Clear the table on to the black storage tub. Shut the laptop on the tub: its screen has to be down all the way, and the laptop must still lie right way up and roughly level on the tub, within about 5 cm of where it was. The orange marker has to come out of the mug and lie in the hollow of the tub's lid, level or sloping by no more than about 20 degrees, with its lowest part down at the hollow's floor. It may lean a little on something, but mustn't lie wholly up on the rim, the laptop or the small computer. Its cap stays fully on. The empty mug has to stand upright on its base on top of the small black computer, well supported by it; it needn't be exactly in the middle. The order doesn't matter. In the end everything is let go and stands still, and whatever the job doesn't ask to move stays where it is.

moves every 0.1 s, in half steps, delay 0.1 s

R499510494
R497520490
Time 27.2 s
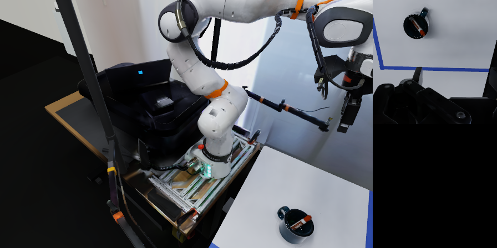C544 R613615368510599489555504583089e500560429

R492556470501500502492
R487590450504500502492
R481624428505500504486
R474646413506498506492
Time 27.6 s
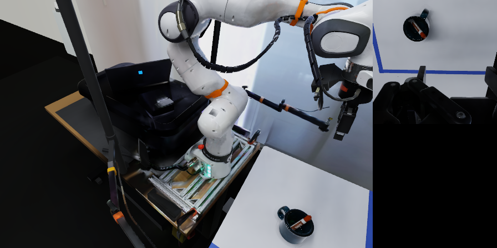C544 R612623365509599490556503583080e501560428

R470658406506498506486
R470660406506496506492
R471660408504496507486
R473660407504496507492
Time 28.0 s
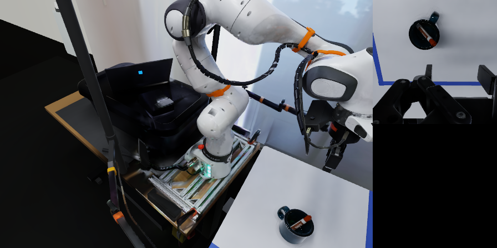C544 R608647353507600494556501583063e508556423

R474660409505496509485
R475660406507496508492
R476658408507498508486
R476654408507498508493
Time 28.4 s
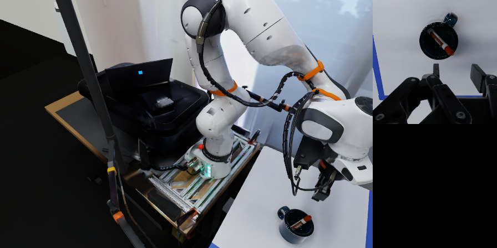C544 R604670341504600497556500583047e521550412

R480634419505496509490
R486612429504496507500
R495574445501496506495
R500544456
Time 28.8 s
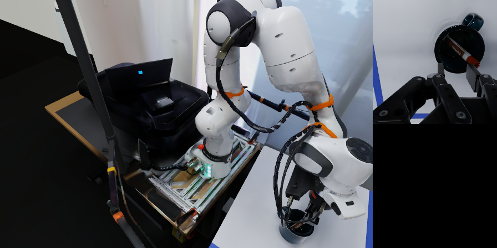C544 R601690332501600500556499583036e536549397

R502520468
R502504476
R499498479
R498496480
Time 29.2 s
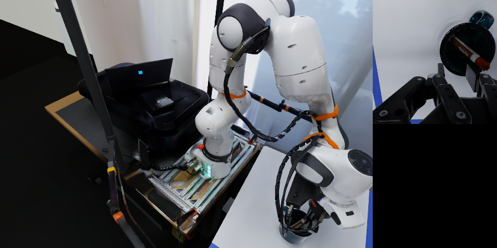C544 R601694329500600501556499583035e542550392

R497496483
R497498483
R498498485
R498500489
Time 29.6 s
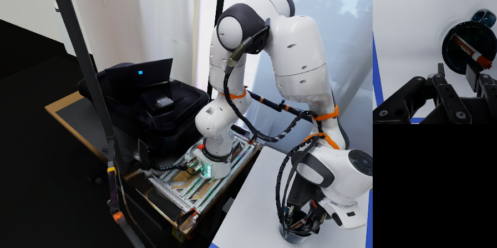C544 R601694328500600500555500583035e542550391

R499500494
hold
hold
hold
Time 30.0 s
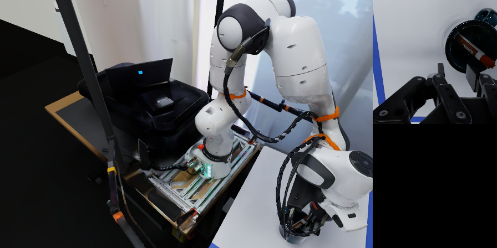C544 R601694327500600500555500584035e542550391

hold
R498512504
R493526504
R484560509
R476592514
R478608513
R482612513
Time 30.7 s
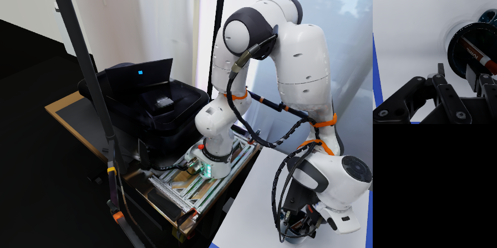C544 R599701327500600499554501584035e547551386

R491598508
R497584506
R502558503
R505536501
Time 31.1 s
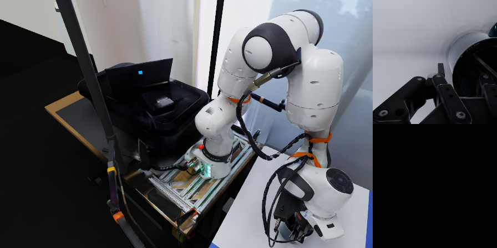C544 R597716328499600499554501584035e556556377

R507516500
R508504502
R509498504
R508498505
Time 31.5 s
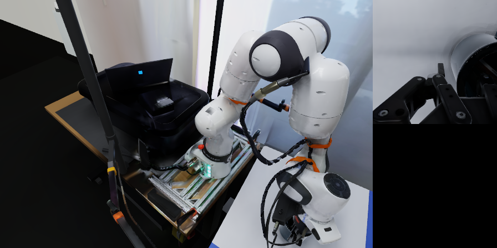C544 R596719328499600499554501584035e559558374

R507498508
R506498506
R503498505502502499465
R501498502502500499465
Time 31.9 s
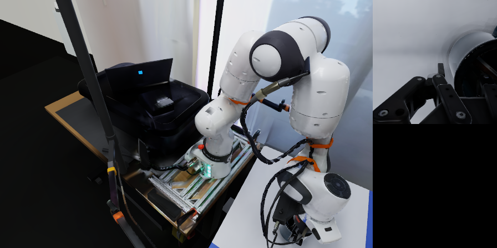C544 R597719328499600500555500584034e559558374

R500498500500500500468
R498498501500500500478
R500498500500500500487
R497500502500500500488
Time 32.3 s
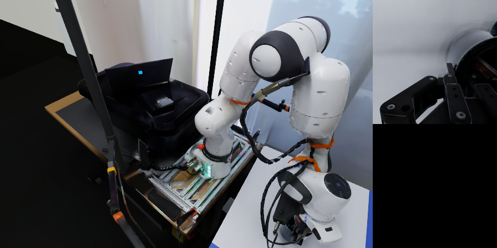C544 R598719328500600500555500584012e559558374

R497500502500500500488
R497500502500500500488
R497500502
R497500502
R497500502
R497500502
R497500502
R497500502
R497500502
R497500502
R497500502
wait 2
R499490503
R499482503
R501446502
R502410499
R489366490500504500490
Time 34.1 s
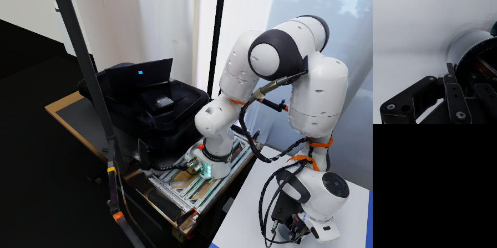C544 R597719329500600500555500584012e559558375

R477332481497510499490
R445320474497520499490
R420320470495530499490
R392332471496540500490
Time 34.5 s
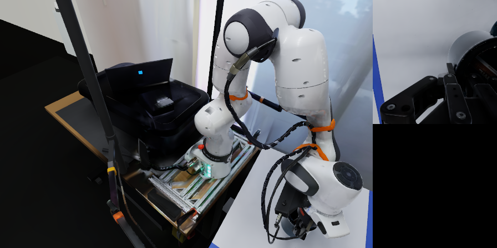C544 R594703327499600502557499582012e546551386

R374342472496546500490
R363358476496550500490
R358372479496554500490
R350384486494558501490
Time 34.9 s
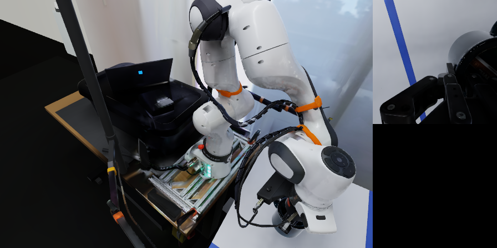C544 R574680322500600503574498567012e526549407

R344392492494562501490
R342398500494564501490
R342402507494564501490
R341404517494568501490
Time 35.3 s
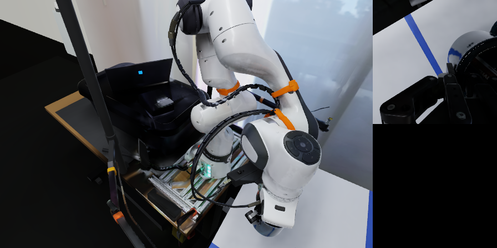C544 R551668322500600503590498544012e519553424

R339404525495570503490
R337404535495574503490
R338404544495576503490
R342402551495576503490
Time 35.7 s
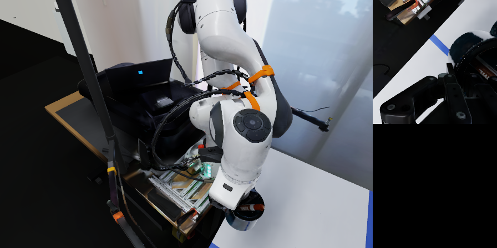C544 R527658327501600502599499512012e520559440

R345400556495576503490
R347398567496578505490
R349398575498580504490
R355398585498582504490
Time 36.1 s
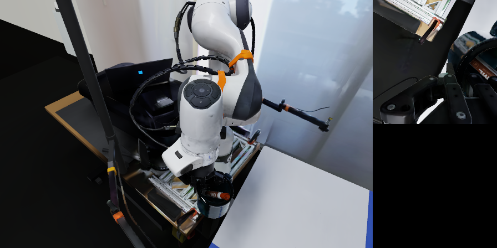C544 R506648336502600501597499476012e528566453

R359398592498582504490
R365398602499582503490
R369398612500582504490
R378398620500582504490
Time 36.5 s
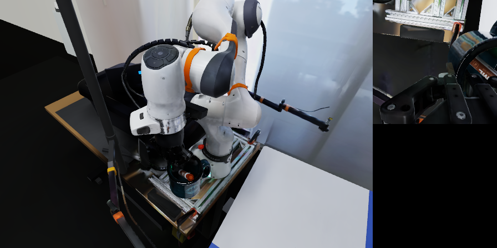C544 R487638351502600500581499442012e539571458

R387398627500582504490
R399398636501580502490
R407398645501578502490
R422398655501578502490
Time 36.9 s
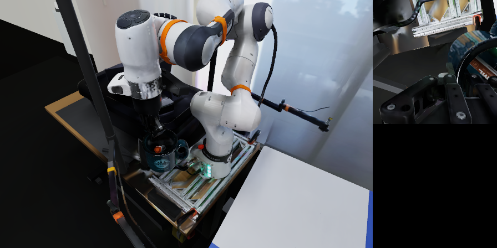C544 R472627370501600500555499416012e550574459

R432398661502578503490
R450398664502578503490
R463400666501576502490
R478402664501574502490
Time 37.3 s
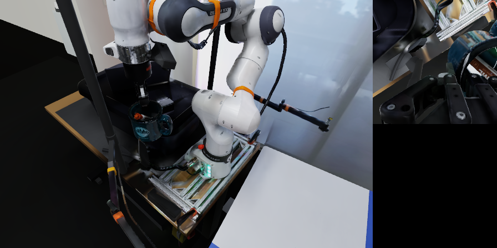C544 R465617390501600499527499404012e559576458

R488404660501574502490
R494416636503564501490
R499428612503554501490
R495444577503540501490
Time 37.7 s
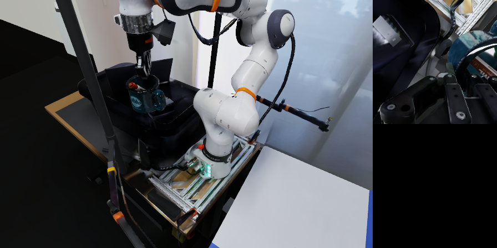C544 R465606414500600499493499400012e568578455

R491456552503530501490
R487466533503522501490
R485472523503516501490
R484474521503514501490
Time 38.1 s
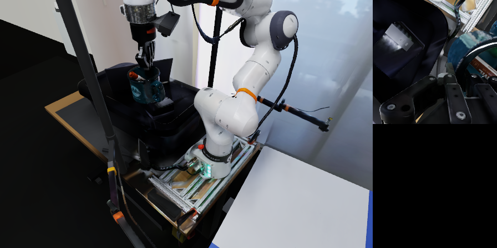C544 R466603420500600498483498401012e571578453

R484474521503514501490
R484474521503514501490
R484474521503512501490
R486476515503510501490
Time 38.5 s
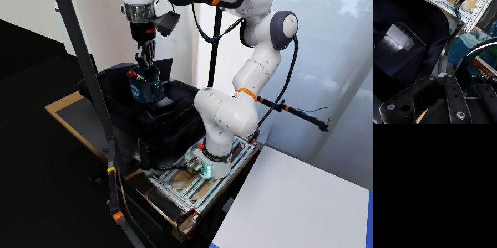C544 R466602421500600499480499402012e570578453

R488482507502506499490
R490488499
R494494497
R496498498
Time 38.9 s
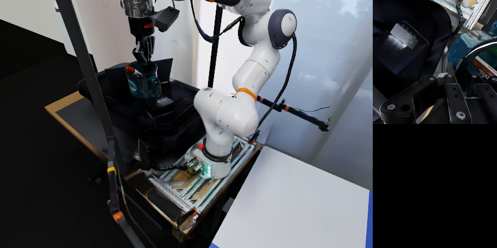C544 R465600423500600499477499403012e569577453

hold
hold
hold
hold
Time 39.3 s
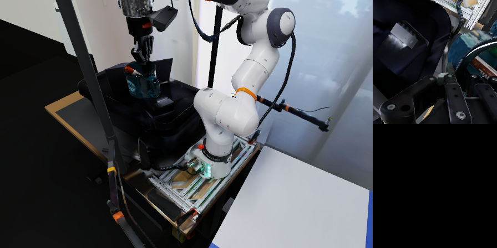C544 R464599423500600500477500403012e567576453

hold
hold
hold
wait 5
R500504500
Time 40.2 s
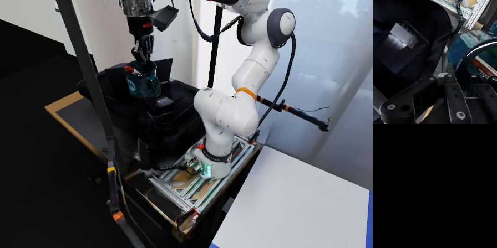C544 R465599423500600500477500403012e568577453

R500504500
R500504500
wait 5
R498504504500502500490e506498494
R495514512500508500490e518494483
R492528526498518501490e533490465
R487546540498528501490e548482439
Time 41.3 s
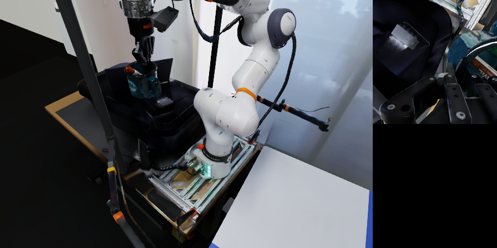C544 R465600424501600500475500403012e569576452

R485564557497538502490e559474414
R487582573497546502490e562466392
R494596585496552500490e558460373
R505604592493556500490e546456361
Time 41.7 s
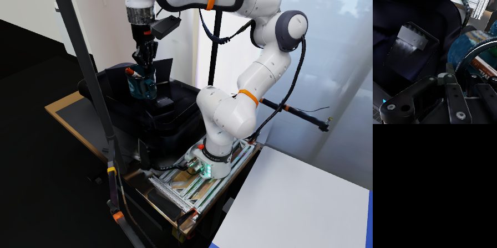C544 R464609434498600499457499410012e577575443

R517610597490560499490e532454358
R527610598488560500490e517456360
R537608594488560503490e505460370
R542600584489554504490e494464383
